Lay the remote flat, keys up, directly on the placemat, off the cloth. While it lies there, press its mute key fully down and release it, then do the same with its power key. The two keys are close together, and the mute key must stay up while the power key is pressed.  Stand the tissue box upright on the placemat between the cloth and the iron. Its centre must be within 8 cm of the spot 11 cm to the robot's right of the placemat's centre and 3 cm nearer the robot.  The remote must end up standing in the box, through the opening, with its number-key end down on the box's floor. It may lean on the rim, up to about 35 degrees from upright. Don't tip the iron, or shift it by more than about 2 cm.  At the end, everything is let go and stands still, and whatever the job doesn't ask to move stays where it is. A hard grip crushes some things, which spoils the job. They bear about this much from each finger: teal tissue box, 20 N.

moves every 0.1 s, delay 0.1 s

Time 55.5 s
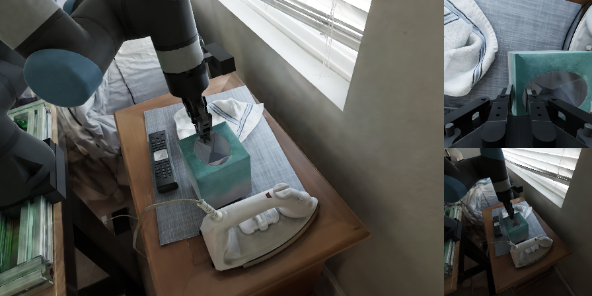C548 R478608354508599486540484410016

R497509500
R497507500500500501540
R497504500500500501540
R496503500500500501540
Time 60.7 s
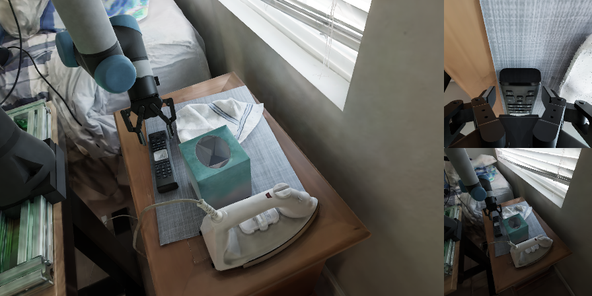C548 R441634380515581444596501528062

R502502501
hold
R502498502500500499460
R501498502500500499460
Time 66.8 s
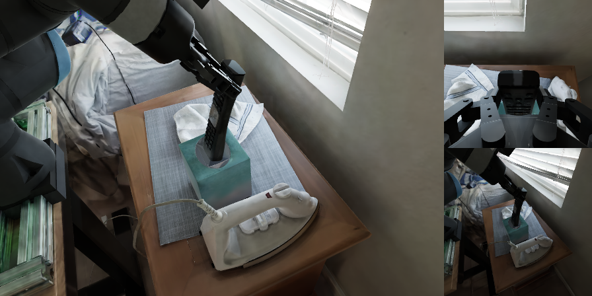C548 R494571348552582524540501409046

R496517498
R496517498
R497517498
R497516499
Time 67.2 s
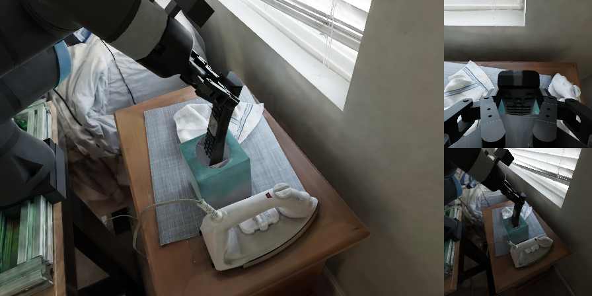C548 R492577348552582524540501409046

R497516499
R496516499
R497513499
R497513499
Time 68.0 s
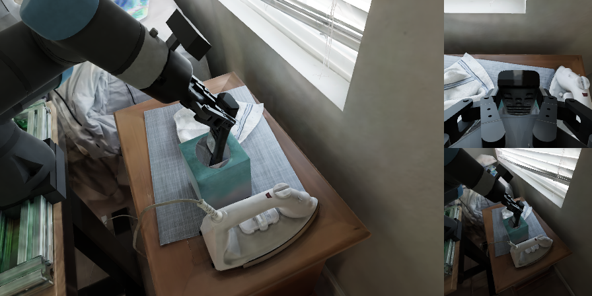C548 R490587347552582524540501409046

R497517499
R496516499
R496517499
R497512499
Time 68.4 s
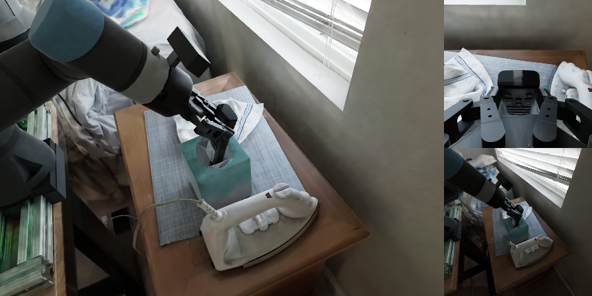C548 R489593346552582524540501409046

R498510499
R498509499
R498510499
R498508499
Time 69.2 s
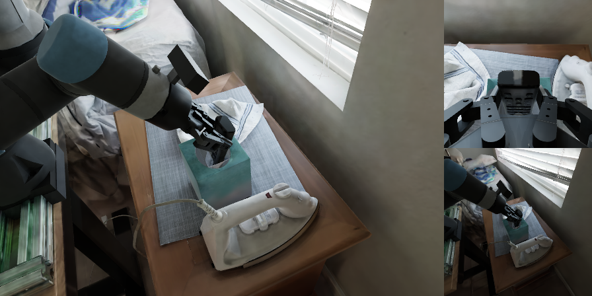C548 R487599346552582524540501409046

R500501500500500500520
R500500500500500500520
R500500500500500500520
R500500500500500500512
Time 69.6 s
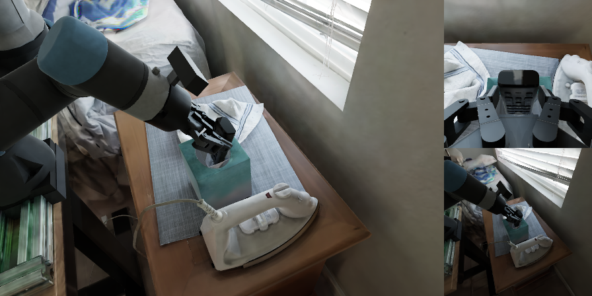C548 R487599346552582524540501409059

hold
hold
hold
hold
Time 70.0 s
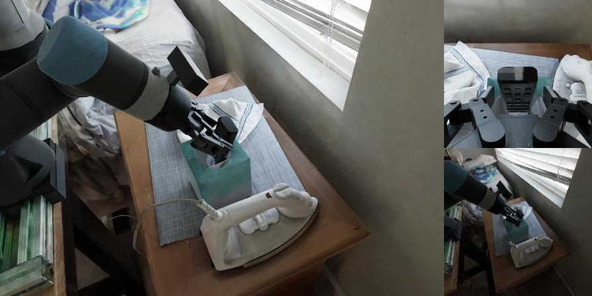C548 R487599346552582524540501409065

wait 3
R498495499
R495490497
R492485496
R492485496
R492485497
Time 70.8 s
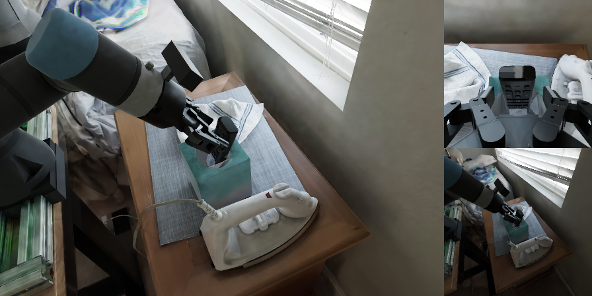C548 R485596345552582524540501408065

R493487497
R494486498
R495485498
R496483498
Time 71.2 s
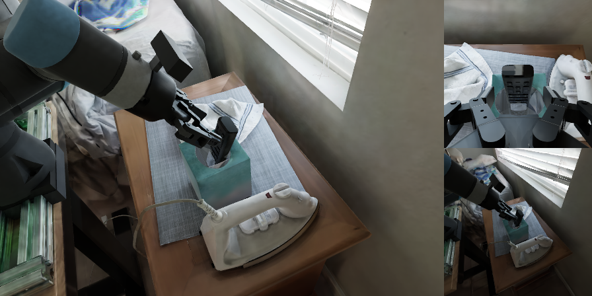C548 R483591344552582524540501409065

R497483497
R497483497
R497483498
R497483498
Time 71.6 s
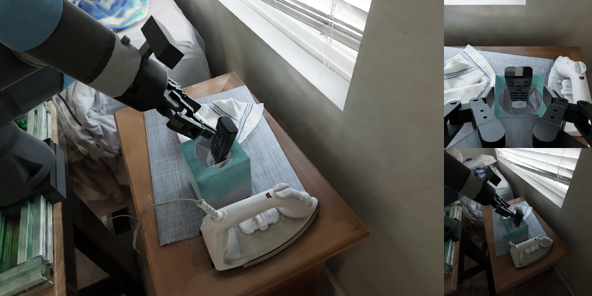C548 R481585343552582524540501409065

R498484498
R499490497
R501495498
R501499499
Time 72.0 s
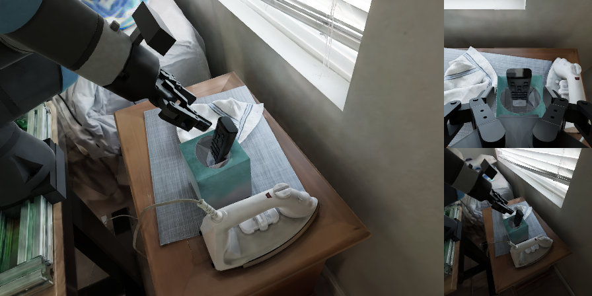C548 R480581343552582524540501408065

hold
hold
hold
hold
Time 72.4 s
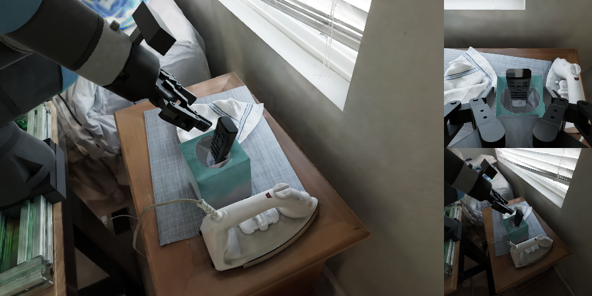C548 R480581343552582524540501408065

hold
hold
hold
hold
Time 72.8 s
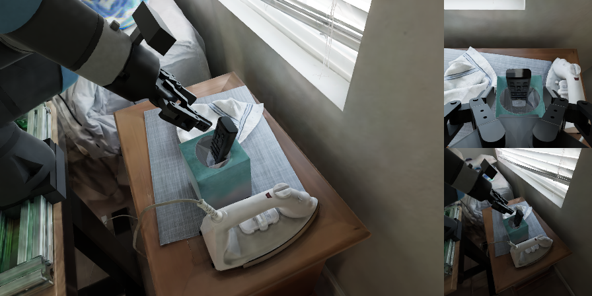C548 R480581343552582524540501408065

hold
hold
hold
hold
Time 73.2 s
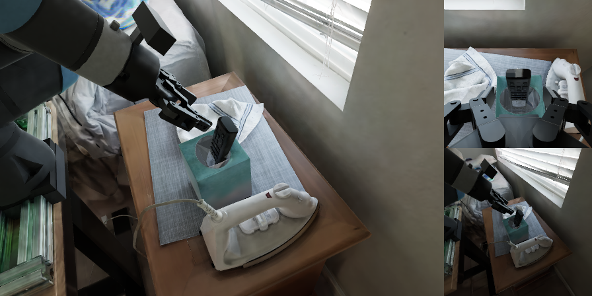C548 R481581343552582524540501408065

done
